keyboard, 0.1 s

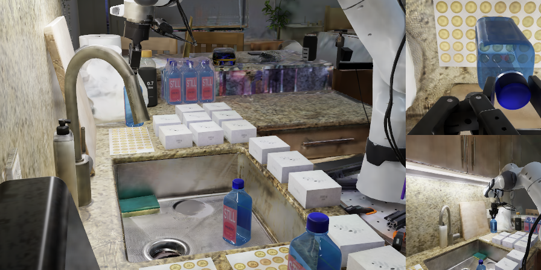R -215 257 1333, -14 99 0, 22 3 -98, 30. Camera 459, 0 32 95, 100 0 0

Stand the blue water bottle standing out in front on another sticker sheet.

> a2 w5 x20
